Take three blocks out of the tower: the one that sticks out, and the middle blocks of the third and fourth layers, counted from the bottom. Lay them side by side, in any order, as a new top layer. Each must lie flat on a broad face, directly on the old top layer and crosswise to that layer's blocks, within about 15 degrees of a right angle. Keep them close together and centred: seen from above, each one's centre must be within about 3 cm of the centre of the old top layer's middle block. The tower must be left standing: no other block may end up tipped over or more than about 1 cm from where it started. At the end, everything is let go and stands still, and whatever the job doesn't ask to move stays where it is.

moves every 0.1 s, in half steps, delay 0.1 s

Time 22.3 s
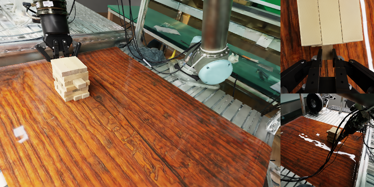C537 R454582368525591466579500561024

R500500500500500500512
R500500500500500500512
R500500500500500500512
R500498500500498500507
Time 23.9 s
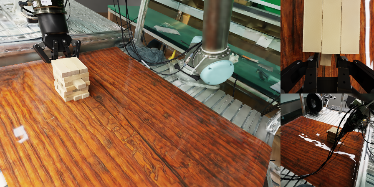C537 R457581365529591470572500570036

R505498495
R502500499500502500500
R501504502500506500500
R497506505500514500500
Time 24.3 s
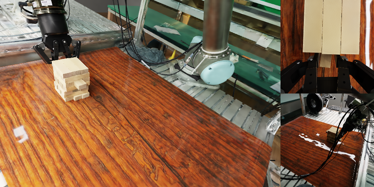C537 R457581364530591470571500571036

R496510507500522500500
R494508510500524500500
R496506509500522500500
R496504507500516500500
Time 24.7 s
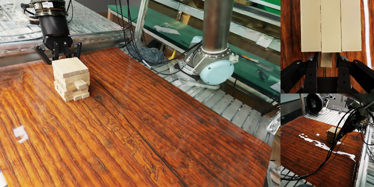C537 R457582365528591468576500566036

R497500505500510500500
R499498502500506500500
hold
hold
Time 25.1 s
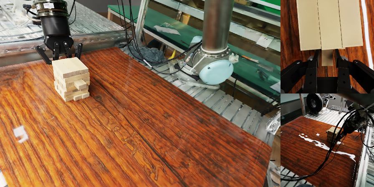C537 R457583366527591467579500562036

hold
hold
hold
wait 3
R500502500500500500487
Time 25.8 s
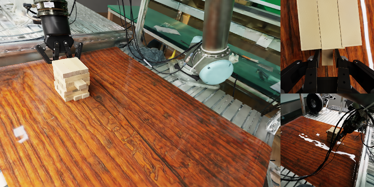C537 R456582366526591467579500561036

R500502500500500500487
R500502500500500500487
hold
R500500500502500501493
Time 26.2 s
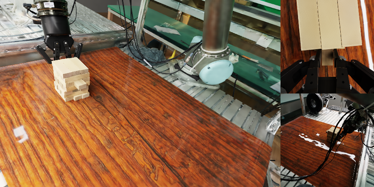C537 R456582366526591466579500561027

R500498500505500503500
R498498501511500509500
R499496502518500513500
R495496505516500514500
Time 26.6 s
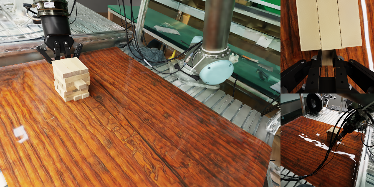C537 R456582366525592468579500561024

R494496508513500511500
R491496513509500508500
R489498513505500505500
R491500513499500498500
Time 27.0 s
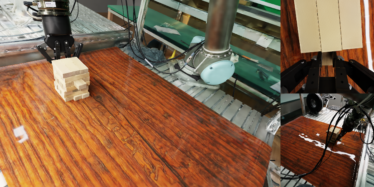C537 R456582367520594473579500561024

R493502510495500495500
R494504508490500493500
R495506505487500489500
R497504503490500493500
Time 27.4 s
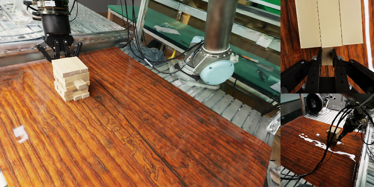C537 R455582368521594472579500561024

R498504501492500494500
hold
hold
hold
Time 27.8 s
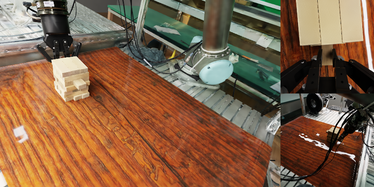C537 R455582368524592469579500561024

hold
hold
hold
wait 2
R500500500502500499512
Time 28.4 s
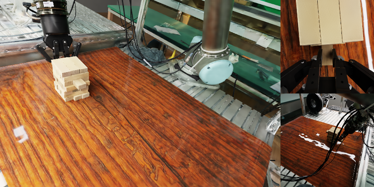C537 R455582368524592468579500561024

R500498500502500499512
R500500500502500499512
R500500500500500500512
R502498499500498500507
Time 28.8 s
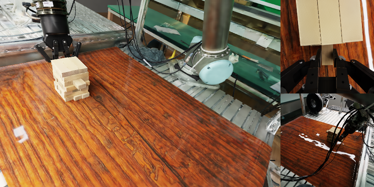C537 R454582368524592469579500561032

hold
R503494495498494501500
R504492493498492501500
R505490488498490499500
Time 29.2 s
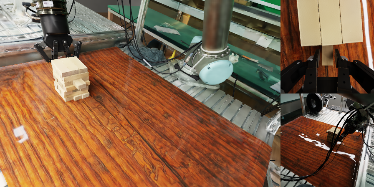C537 R455582368525592469579500562036

R506490486498488499500
R508490485498486499500
R510492483498484499500
R512494484498484499500
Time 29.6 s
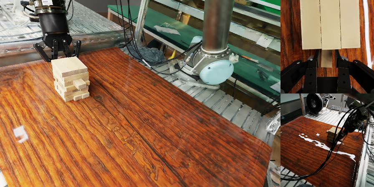C537 R455581367526591469576500565036

R512498484498486499500
R509498487498488499500
R507500490499492498500
R505500495
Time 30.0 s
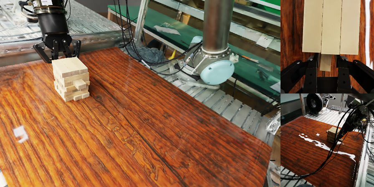C537 R457580365529591470571500570036

R503500497
R499502502
R495502505502502501500
R488504516506506507500
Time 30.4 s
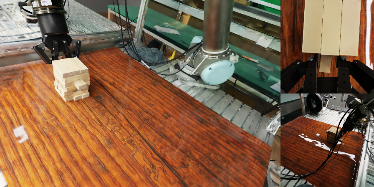C537 R457580364530591471570500571036

R480506524509510510500
R473510537515514515500
R467508545518518518500
R464510550519518517500
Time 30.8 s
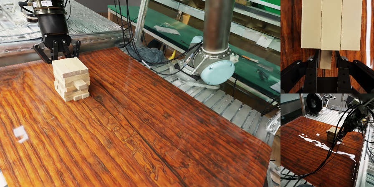C537 R455581367526593473572499569036

R464508550519518517500
R470506542515516515500
R476504532512512511500
R485502521507508509500
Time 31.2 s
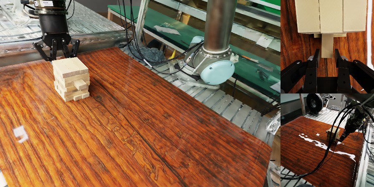C537 R452583371519596479577499564036

R489500513504506505500
R494500508
R497498505
R497498505
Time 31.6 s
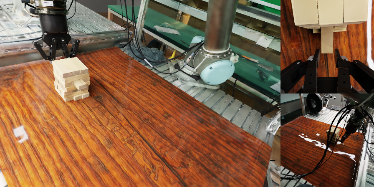C537 R450583374515597481579500562036

R499498504
hold
hold
hold
